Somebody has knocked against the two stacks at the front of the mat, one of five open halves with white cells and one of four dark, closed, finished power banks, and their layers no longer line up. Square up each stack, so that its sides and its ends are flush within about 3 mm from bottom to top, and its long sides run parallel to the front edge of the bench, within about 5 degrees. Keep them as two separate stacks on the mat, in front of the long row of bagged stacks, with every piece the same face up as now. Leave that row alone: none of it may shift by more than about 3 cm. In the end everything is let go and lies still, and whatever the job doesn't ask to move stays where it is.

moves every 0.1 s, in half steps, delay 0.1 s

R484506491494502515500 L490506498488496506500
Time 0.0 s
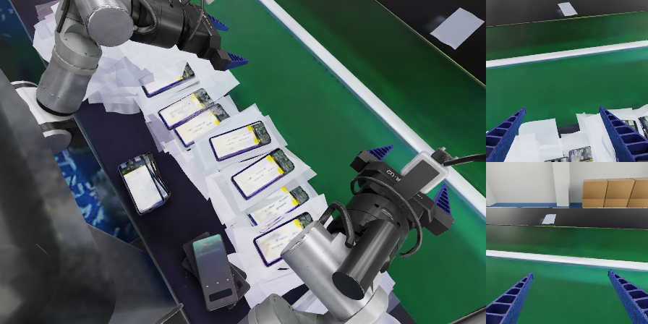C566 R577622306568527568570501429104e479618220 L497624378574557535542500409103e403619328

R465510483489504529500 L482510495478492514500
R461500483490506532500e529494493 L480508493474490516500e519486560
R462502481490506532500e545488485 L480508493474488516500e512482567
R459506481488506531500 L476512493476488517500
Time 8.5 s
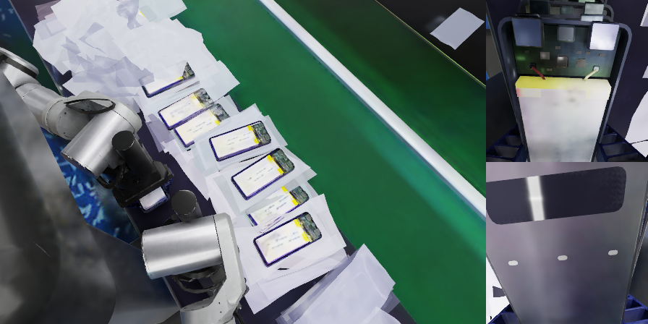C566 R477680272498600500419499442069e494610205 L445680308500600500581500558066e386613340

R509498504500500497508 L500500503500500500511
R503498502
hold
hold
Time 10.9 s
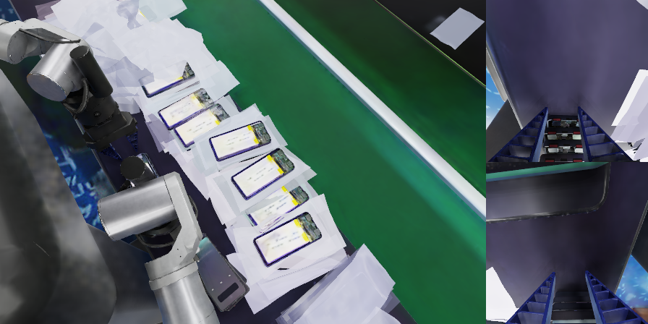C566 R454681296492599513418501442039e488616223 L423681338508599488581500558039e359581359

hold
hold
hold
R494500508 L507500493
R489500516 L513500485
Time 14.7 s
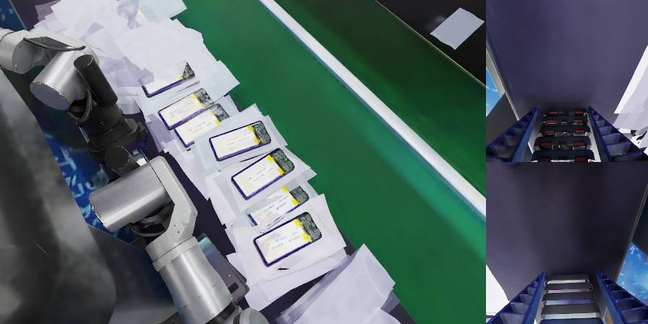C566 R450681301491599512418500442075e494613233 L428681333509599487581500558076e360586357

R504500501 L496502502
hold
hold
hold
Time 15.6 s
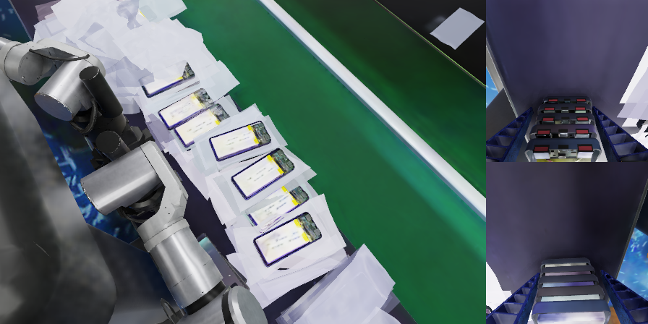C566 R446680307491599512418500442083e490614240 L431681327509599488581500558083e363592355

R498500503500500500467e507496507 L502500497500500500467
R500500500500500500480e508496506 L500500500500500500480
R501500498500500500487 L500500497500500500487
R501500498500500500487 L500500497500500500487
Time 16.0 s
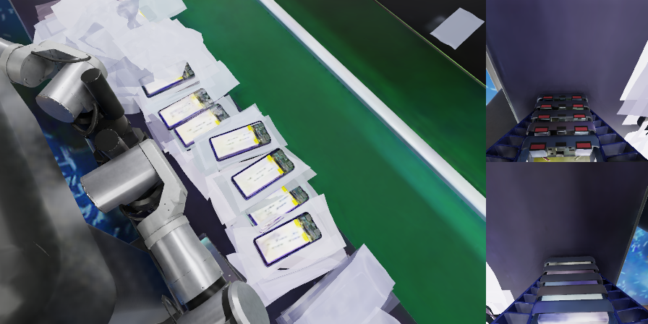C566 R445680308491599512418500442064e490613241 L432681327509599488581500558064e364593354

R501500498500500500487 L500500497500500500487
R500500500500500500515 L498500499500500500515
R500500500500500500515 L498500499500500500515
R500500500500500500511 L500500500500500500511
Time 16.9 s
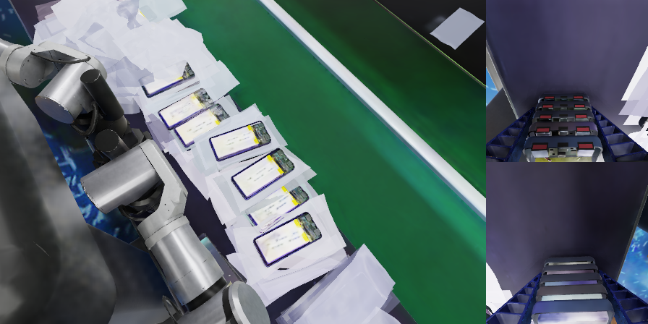C566 R445680307491599512418500442077e491613241 L432681326509599488581500558077e364594353

R534496451497500498524 L536494452503500502524
R526498460497500498513 L531494456500502500513e527546468
R527496465 L529498459e526542467
R541496455 L533500452
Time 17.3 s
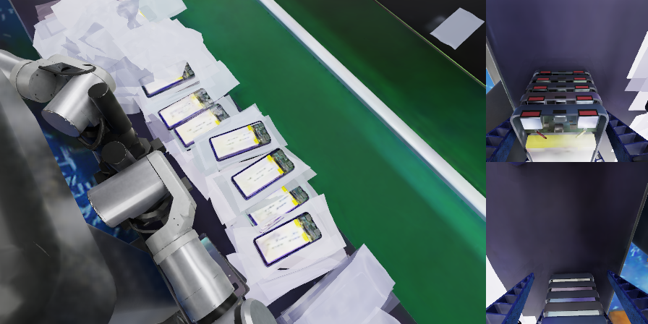C566 R452680299492599511419500442100e496612234 L438680318508599490581500558101e370602348

R551498448 L541498438
R527496472 L522500464
R528496473 L524500463
R542496464 L532502454
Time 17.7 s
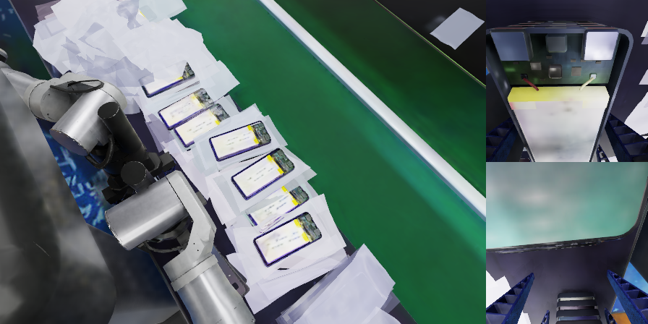C566 R460679291492599511419500442100e502609224 L444680309508599490581500558101e377609342

R558498452 L542500439
R533496474 L524502466
R526498469 L526502467
R534498455 L537504458
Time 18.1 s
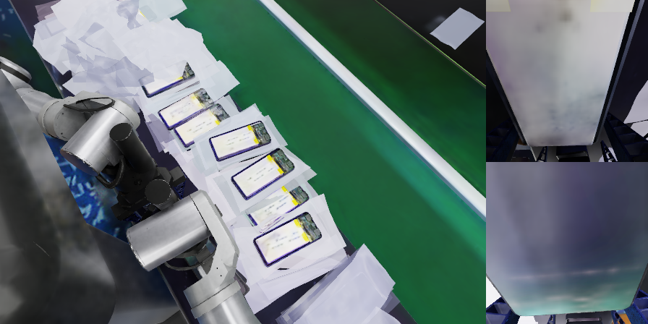C566 R468679285493599511418500442100e507606216 L451680300508599489581500558101e385614336

R546500442 L548500446
R525498468e499486456 L526502469
R525500468e496484453 L531502473
R535500456 L544502465
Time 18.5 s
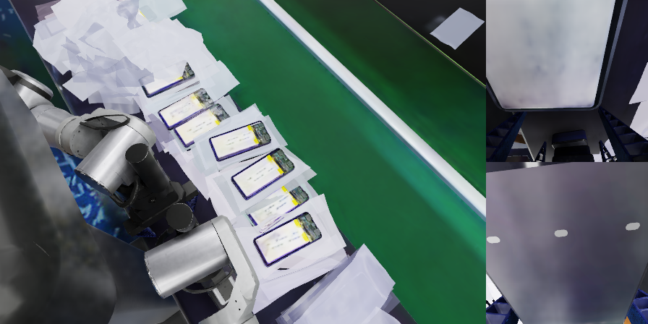C566 R475679275492599511419500442100e510599204 L459680291508599489581500558101e396618330

R549502444502500501500 L556500454e571506486
R527500468 L532502476e549500510
R530500465 L529504472498502499500
R537500458503500502500 L536506455
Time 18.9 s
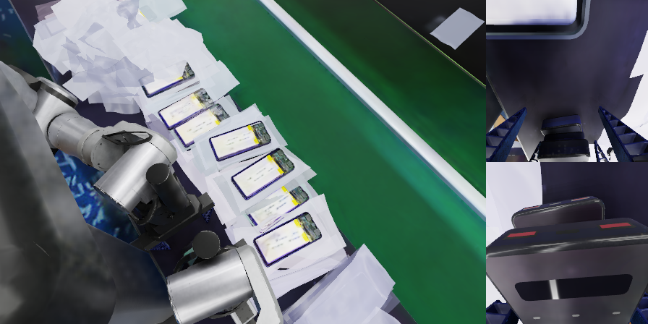C566 R483679267492599512419500442100e512593195 L468679285508599489581500558101e406619328

R551504445 L545504443497500498500
R528504466e495472465 L526504467e544494507
R518504478502502501500e491484474 L515506481e537492524
R517504480504500505500 L519506487501502498500
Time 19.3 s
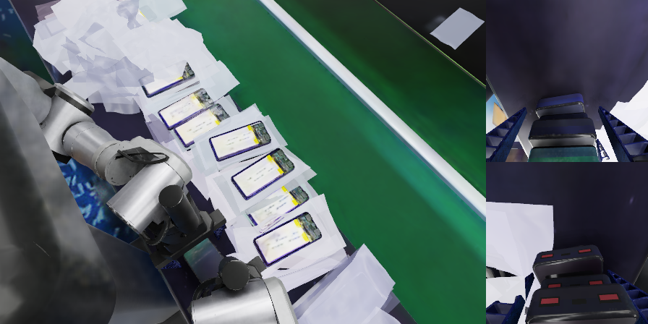C566 R490679259490599514419500442100e513585187 L475680276510599487581500558101e414619325

R512502479502500501460 L515502489498502499460
R498500489500502500460 L509502501497500500460e523490523
R489498495500500500463 L505502506499500502463e519492525
R486500495499500502481 L509502511504500498482
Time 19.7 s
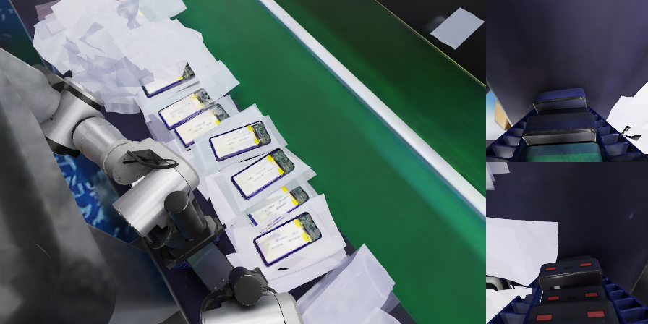C566 R493680257491599515418502442069e513582185 L476680273509598484582502558069e418618327

R486500495499500504511 L509500509502498497511
R486502495499500504511 L508500510502498497511
R488502496500500503508 L507502507501500498508
R494502498 L502502504
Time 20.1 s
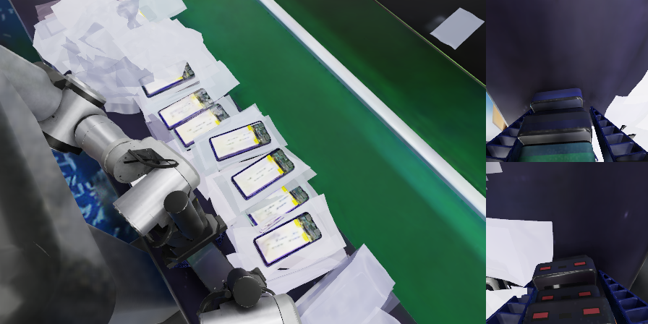C566 R491680256491598515418501442078e513582184 L477680274510598485582500558078e419617328

R496500499 L500502503
hold
hold
R508500486497500500520 L490500518502500501520
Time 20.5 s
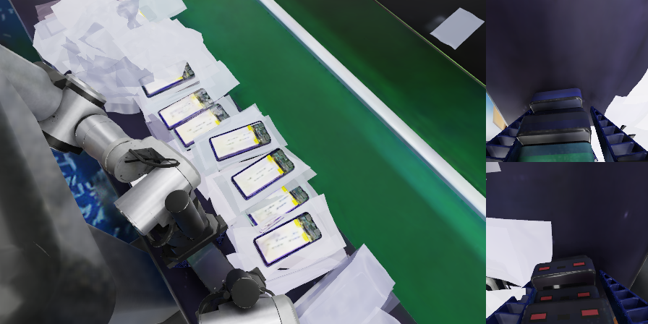C566 R491680256491598515418501442079e512582184 L477680274510598485582500558078e418617329

R518500471496500499520 L480500532503500502520
R534504458498500496511 L470502540503500502511
R542506454 L465502539e474490550
R531504470 L477502523e489488544
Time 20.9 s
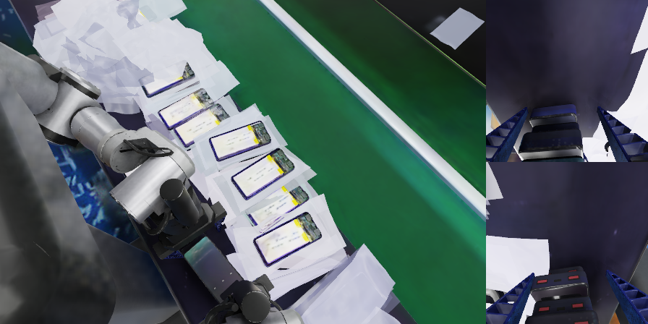C566 R494680250490599513419499442098e513578181 L473681282509599488581500558098e415617333

R520502485 L489498509
R516502491 L489498502496502499500
R516502491501500498460 L489502502496500499460
R511502498501500498460 L493500495497500500460
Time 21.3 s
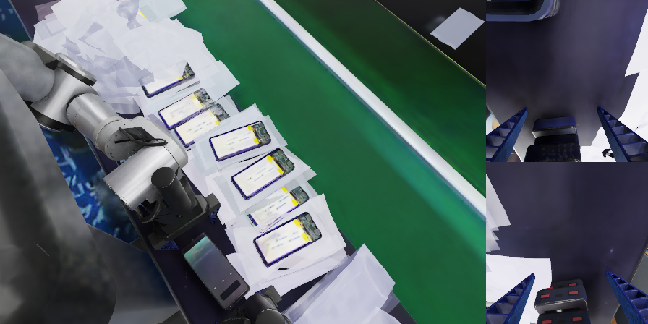C566 R497681246490599513418499442091e513574179 L471681286509599487581500558091e413615339

R510500500501500498460 L497498493500502500460
R509500501501498498473 L497498493500502500474
R509500501500498497486 L497496493497500500486
R509500501e494506498 L497496493497500500495
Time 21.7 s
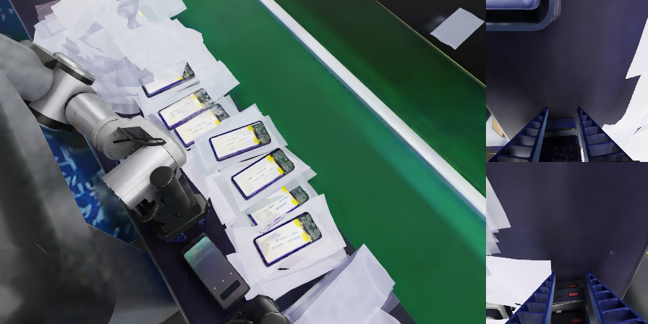C566 R497681246489599514419499442041e513573179 L470681286510599487581500558041e412615339

R506500502 L498498496
hold
hold
R496500509 L505500489
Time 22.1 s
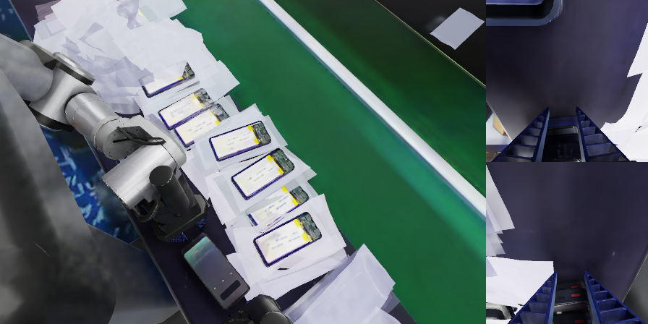C566 R498681246490599513419500442039e512575179 L470681285510599487581500558038e413616339

R489500519 L511500481
R487496522 L513498482
R489492516 L512496489e528494502
R491492513 L512496489e530492506
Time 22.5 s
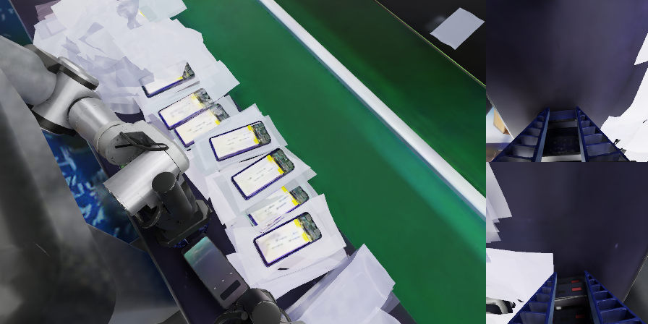C566 R496681248491599513419500442039e512577180 L472680282509599486581501558038e415616337

R489492519 L512494489
R490494518 L507496490
R489492519 L506496487
R487490522 L506494487e522492503
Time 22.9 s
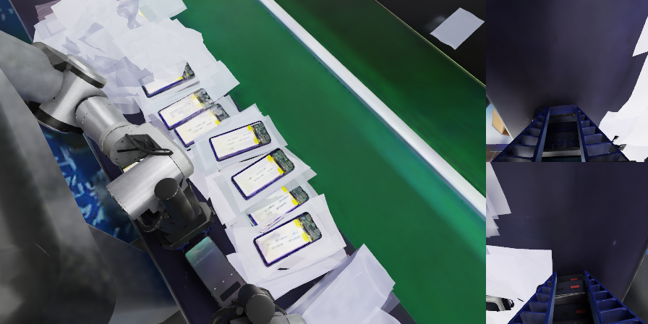C566 R495680249491599511419499442039e512578181 L473680281509599487581500559038e419615338

R486490524 L508494486e524490507
R486490524 L511492484
R486488524 L512492479
R484488526 L513490478
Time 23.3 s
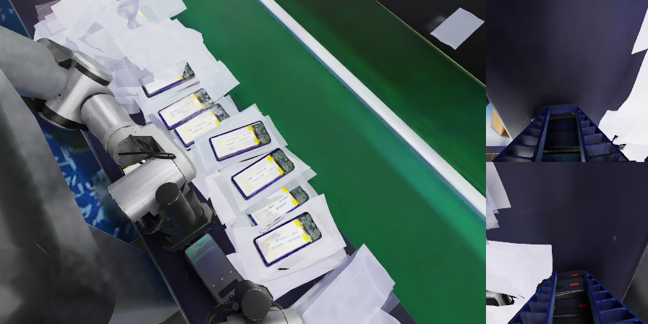C566 R494679250492599511419499442039e512579181 L474680280508599488581500559038e422614339

R490492522 L509490480e517494500
R491492523506500502500 L509490480e515494503
R491492523506500502500 L509492480495504497500
R491492523506500502500 L508492481495502497500
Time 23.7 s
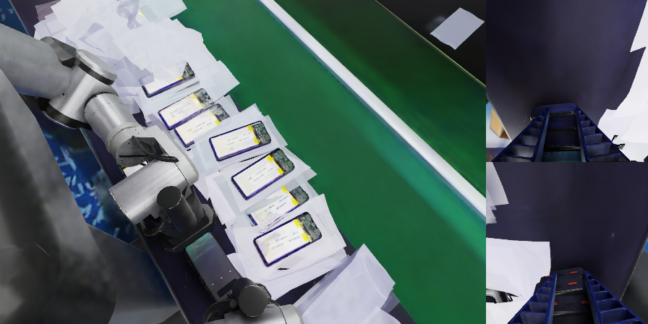C566 R494679250492599510419499442039e512579182 L474680280508599490581500559038e424613339

R491492523508500503500 L507492480495502497500
R491492523508500503500 L508492479495502497500
R491492523506500502500 L508490479495502497500
R491492523506500502500 L508490479495502497500
